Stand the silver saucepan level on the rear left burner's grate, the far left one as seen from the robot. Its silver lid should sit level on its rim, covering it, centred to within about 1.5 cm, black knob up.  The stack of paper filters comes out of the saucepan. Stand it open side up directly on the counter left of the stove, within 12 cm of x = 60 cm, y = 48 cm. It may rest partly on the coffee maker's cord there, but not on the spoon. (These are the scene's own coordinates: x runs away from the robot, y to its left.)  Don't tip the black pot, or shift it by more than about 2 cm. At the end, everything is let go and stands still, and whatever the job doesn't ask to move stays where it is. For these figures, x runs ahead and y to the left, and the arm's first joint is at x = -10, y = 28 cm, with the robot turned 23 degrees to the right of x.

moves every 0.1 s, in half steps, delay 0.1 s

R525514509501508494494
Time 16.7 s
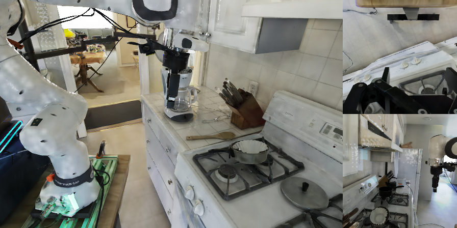C529 R498571389488598485497515599088e389501380

R548528521503516490494
R584550534505528482484
R608566548509538480489
R623578554510544478480
R630580554510548478489
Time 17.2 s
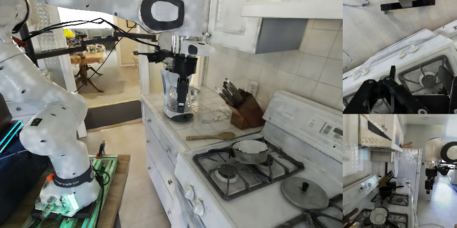C529 R510577393496599488510512599069e395499381

R633580553511550476481
R635578554511550476489
R637574555512550475480
R640572557512550475489
R642572554511550476479
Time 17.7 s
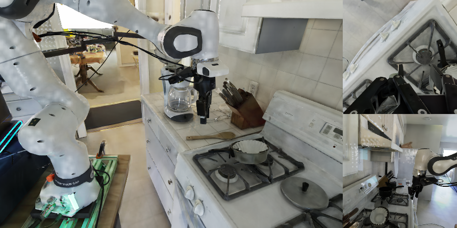C529 R534593404511599493540502592042e413497383

R644572550509548475489
R646580547509548475479
R645586544509548475489
R641594539508544477490
R636600536509540480500
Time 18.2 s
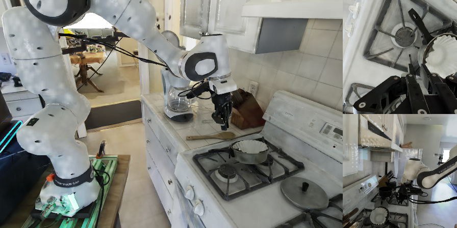C529 R557607413526596494564488576015e435499383

R617592530509532484500
R598580526508528486500
R569550516505518491500
R546522508501512494500
R529502503500506496500
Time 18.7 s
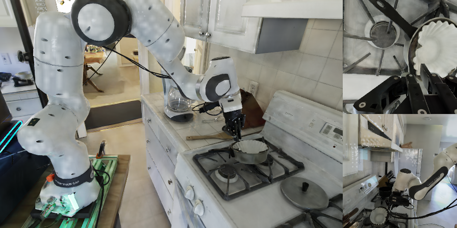C529 R573623417533594493574479564015e455507382

R519492499499504495500
R514490496
R511494497
R508496498
R505498499
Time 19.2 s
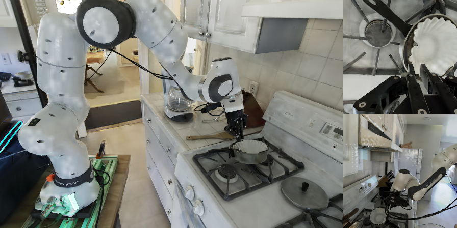C529 R575623418534594493575477562015e457508382

hold
hold
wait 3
R507530504498500499500
R517556507495500497500
R524582511494500494500
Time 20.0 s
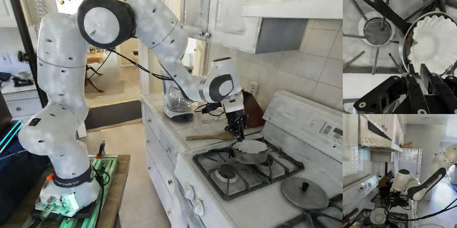C529 R576624417535593491575477562015e458509382

R529596514494500494500
R529586510
R530570503
R530548501
R527534497
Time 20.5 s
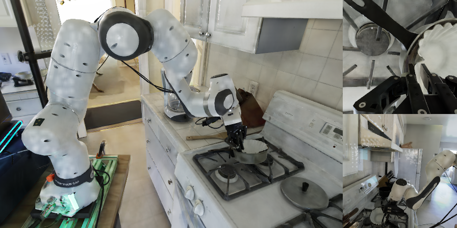C529 R579639419537592488574478563015e467516385

R518522497
R512510500
R506502501
R503498502
R502496501501500498485
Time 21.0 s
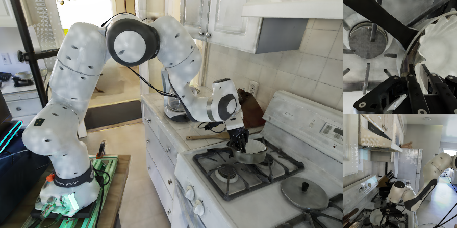C529 R582643418538592488574478563015e471519386

R500498500501500498485
R498500499500500500489
hold
hold
hold
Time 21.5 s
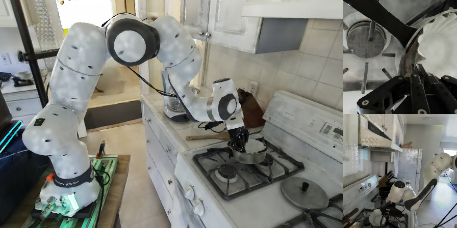C529 R583643418538592488574477563005e470518386

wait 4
R495484504
R494468510
R491438520
R486410529
R483396530
R480394528
R481424517
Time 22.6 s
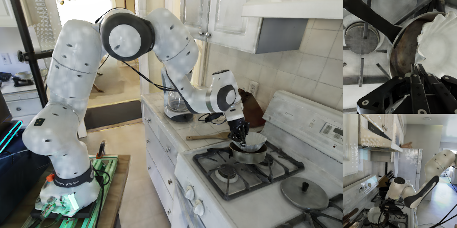C529 R583633423540591489574475562005e467515386

R483456506
R484482500
R483496497500498507496
R483498497500498507496
R488496498
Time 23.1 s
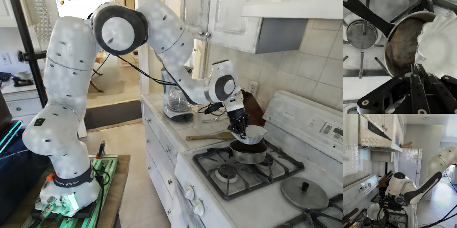C529 R582626424539591488574476562005e463512386

R490492497
R493492496
R495494497
R497496498
hold
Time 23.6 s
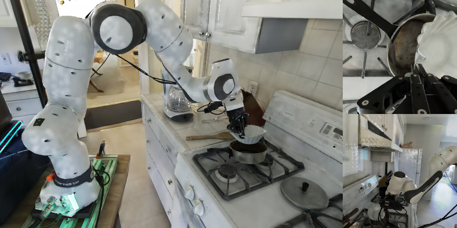C529 R580625424538592488574477563005e462512386

hold
hold
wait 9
R490506522504496500496
R478510543508490502496
R455518578515482506496
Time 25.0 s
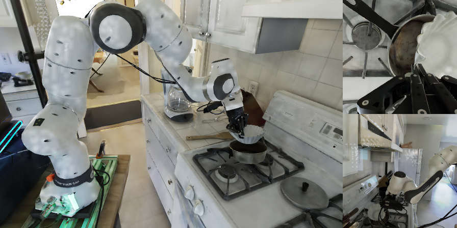C529 R579625425537592489574477563005e462511386

R436524604518474508496
R423528622522468510496
R416528627524466511496
R416530627525466512496
R420532624525466512496
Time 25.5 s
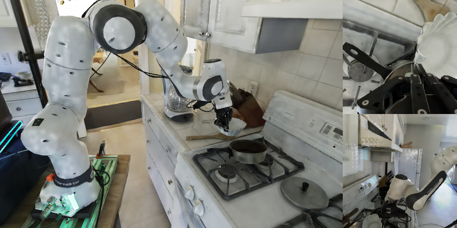C529 R568629444531595504566475571005e461511387

R425538619523470508496
R432544615519476506496
R436550616518480505496
R438554617516482504496
R446554607516484504496
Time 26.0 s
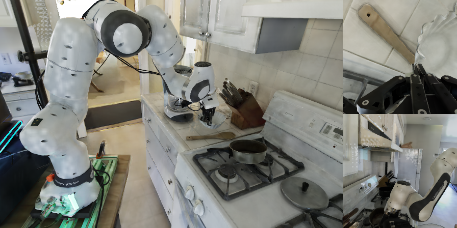C529 R551636468522595521554470579004e463513389

R453554595513484505496
R474554566510490503496
R491554543506494501496
R507548525
R516544516
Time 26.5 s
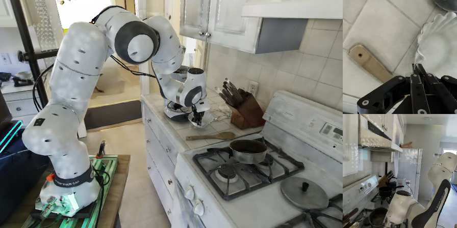C529 R541644481516595528549468581004e468517393

R521532512
R521522512
R519512511
R519508511501500494496
R517508510501500494533
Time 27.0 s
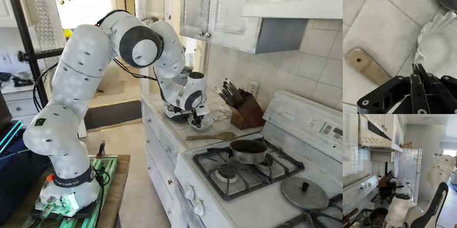C529 R541648482515595529550468581004e470520394

R516508509501500494533
R513508510500498496530
R508508507501500498521
R505504503500502500511
hold
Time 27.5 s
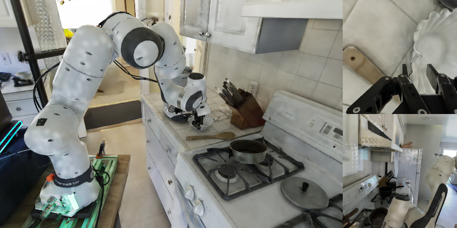C529 R543649483517594529548466581037e471521395

hold
hold
hold
hold
hold
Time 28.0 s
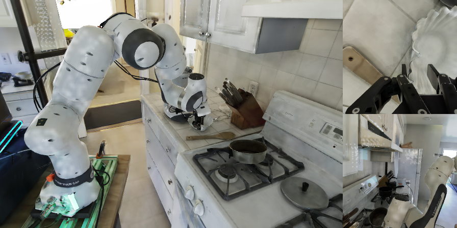C529 R543649483517594529549466580038e471521395

hold
R493466489
R487434479
R489404450497498498500
R490386421492496498500
R511406377480490495500
R531434345472486493500
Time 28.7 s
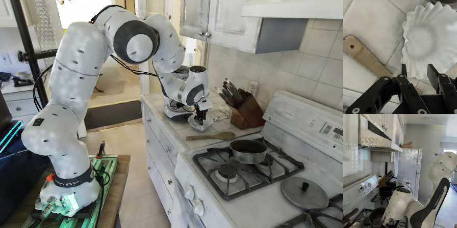C529 R546638479520594529548465580038e466516391

R546458331467484493500
R556472329466482492500
R562478331466482492495
R566478333465480489495
R570474337465480489495
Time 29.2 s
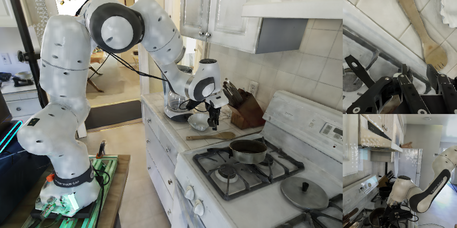C529 R557631453524596514541477588036e459510385

R572472338465480489500
R574472342464480491500
R574472342464480491500
R565490371469482494500
R553508399477486496500
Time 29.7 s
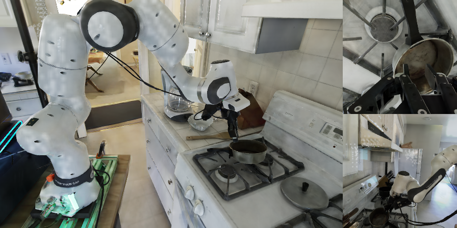C529 R574626420533594494531495595031e459509381

R532516444486488501500
R517518475492490502500
R507514495495492504500
R504508500498492503500
R502506501498494503500
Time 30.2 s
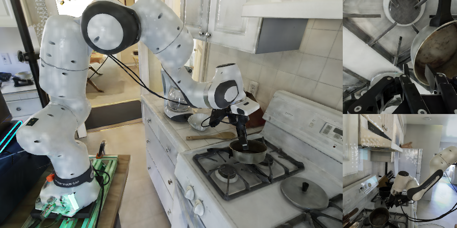C529 R579627410535593488529501596031e461510379

R502506501498494503500
R500506500498494503500
R500504500
hold
hold
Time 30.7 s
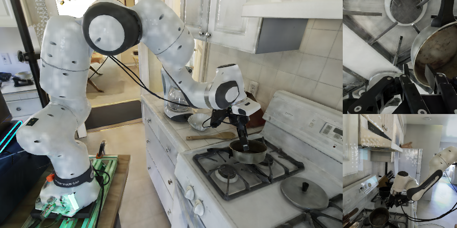C529 R579628410535593488525503597031e462511379

hold
hold
hold
hold
hold
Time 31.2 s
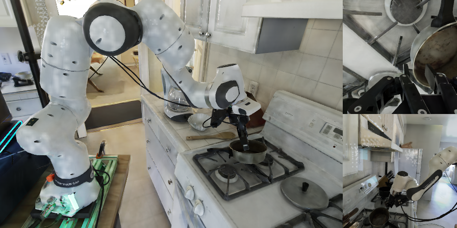C529 R580628410535593488525503597031e462511379

hold
R505526499
R514552499502500504500
R522574499
R532586497502500504500
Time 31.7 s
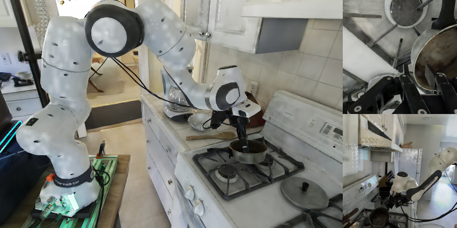C529 R579631410533594489525503597031e464512379

R535578495
R537566496
R536550498499496495500
R532538500497496494500
R525522501497498494500
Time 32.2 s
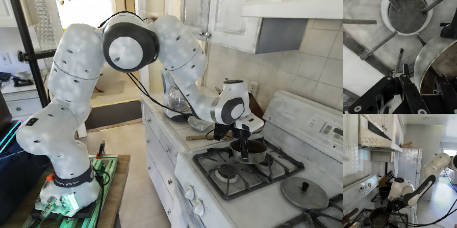C529 R582644409529595490526502596031e472519378

R520510502497498494500
R517504503497498494500
R513500501495498493500
R512500500495498493470
R510502499497498494470
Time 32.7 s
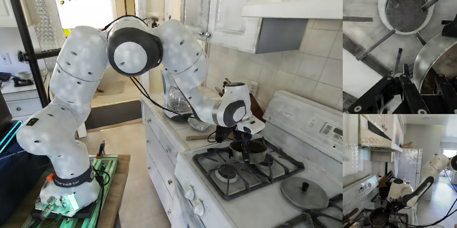C529 R584646409529595491526502597031e474521378

R509502501499500495473
R504502500500502496483
R502500501499502497493
hold
hold
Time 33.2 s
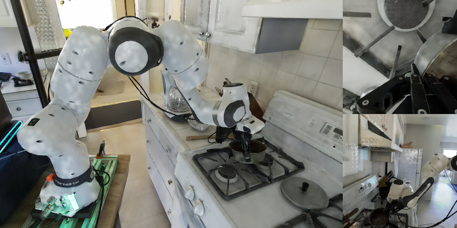C529 R585646409532594489525503597004e474521379

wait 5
R498486499503500502497
R498472499506500501497
R498462499522500506497
R497452501536500509497
R496446502542498510497
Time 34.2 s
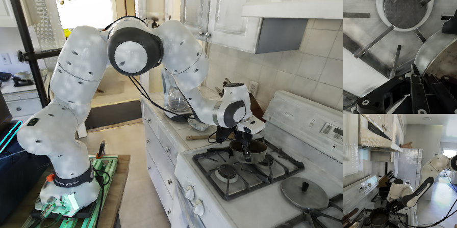C529 R585645409531595491526501596004e474521379

R495446501542496510497
R492458507529494505497
R489470512519494504497
R487480518511494501497
R487482523508494502497
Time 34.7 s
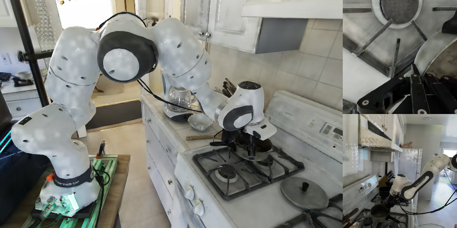C529 R586640407527596509528483595004e473521369

R488482521506496501497
R491482516506496501497
R492484509
R495486501
R493490496
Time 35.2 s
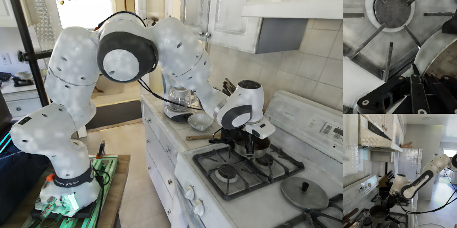C529 R586639410526596513526480594004e472520368

R494492494
R495496497
R496498500
hold
hold
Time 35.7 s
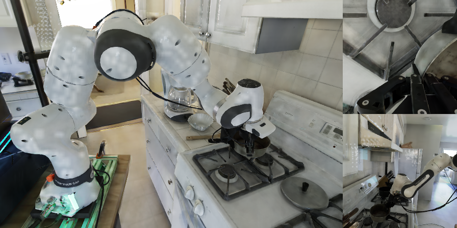C529 R585637410526596513526480595004e471519368

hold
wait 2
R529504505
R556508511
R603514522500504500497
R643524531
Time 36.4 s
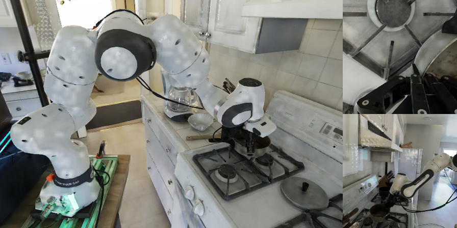C529 R587637410525596513526481595004e472521369

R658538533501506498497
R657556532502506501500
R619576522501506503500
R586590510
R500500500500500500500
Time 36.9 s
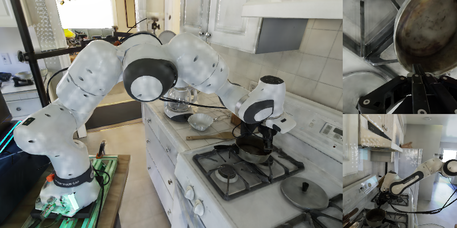C529 R607637416526596514528479594000e483533373

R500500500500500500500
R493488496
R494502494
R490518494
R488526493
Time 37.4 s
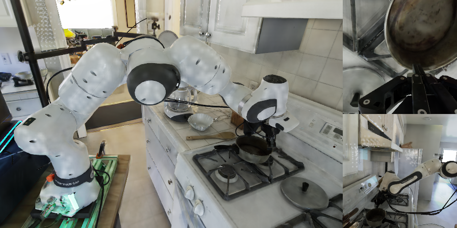C529 R609635417527595514527478594000e485535373

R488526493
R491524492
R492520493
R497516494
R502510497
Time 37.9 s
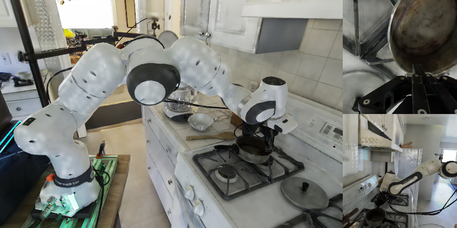C529 R608637416526596514528479594000e484535373

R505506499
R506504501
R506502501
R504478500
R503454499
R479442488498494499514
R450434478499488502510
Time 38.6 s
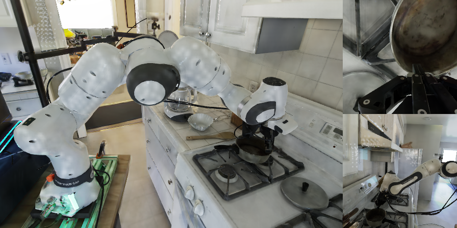C529 R608637416526596514528479594002e484534372

R414448465498480503522
R386464453498474503512
R394492460496478502514
R415510472497482501500
R442512488498490499500
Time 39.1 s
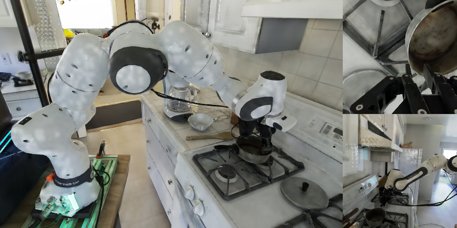C529 R598631410523596516518480596027e477526368

R465506501500494500500
R478494506
R488486505
R491482504
R491482504
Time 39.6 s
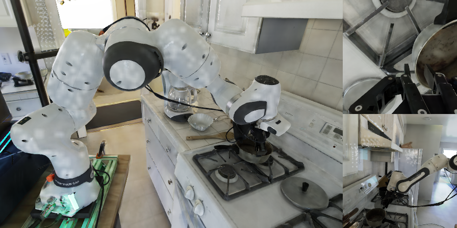C529 R593634409522596516515481597028e475524367

R492486502
R493490500
R496496500
hold
hold
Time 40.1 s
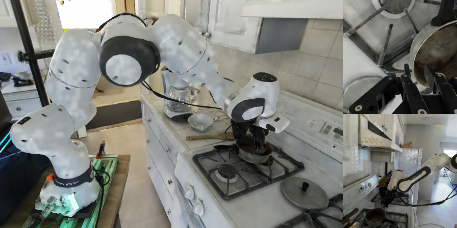C529 R592632409522596516515480597028e473522367

hold
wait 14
R507526504
R509550508498500499500
R512572511
R516582512
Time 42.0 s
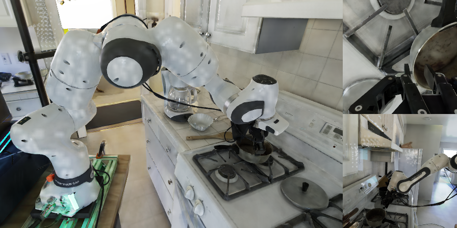C529 R592635410522596517515479597028e475523367

R518574508494500499500
R521560503492500498500
R521544500492502498500
R520534498492502498500
R515522495492504498500
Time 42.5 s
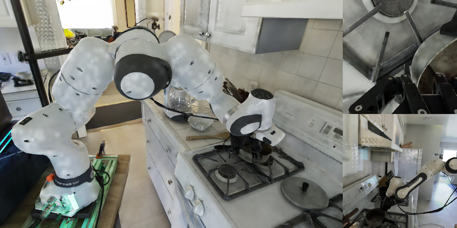C529 R593647412522596518513479597028e480530368

R513514494492504498500
R509508492492504498500
R508504491492504498500
R506502490492502498472
R505504491492502498472
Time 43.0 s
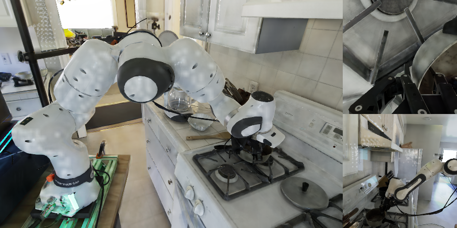C529 R594648413522596518513479597027e482531368

R504502493494502499476
R502502497497502498486
hold
hold
R498500496
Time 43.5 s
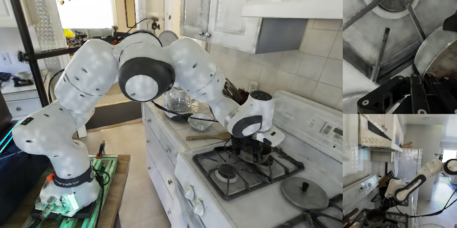C529 R595649412523596515514482597004e482531369

R498500496
R497500498
R497500498
R497500498
R497488498
R496476500
R496458500501500498497
R496442500504500498497
R496444500
R491454499
R486466504
R483476509
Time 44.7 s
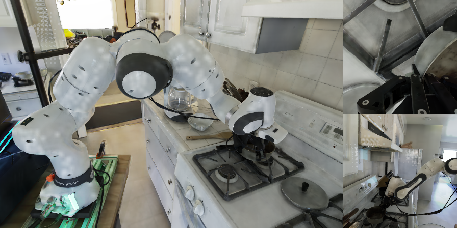C529 R597644410526596514514482597004e480530369

R484478512
R486476513
R488478509
R491482504
R492492498
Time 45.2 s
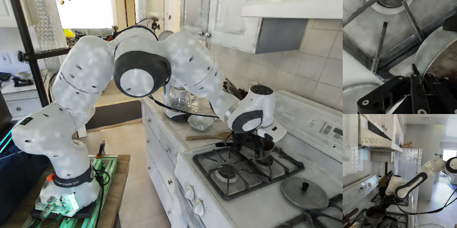C529 R596642412525595516515480597004e479528369

R495498497
hold
R502504501
R503504502
R503502502
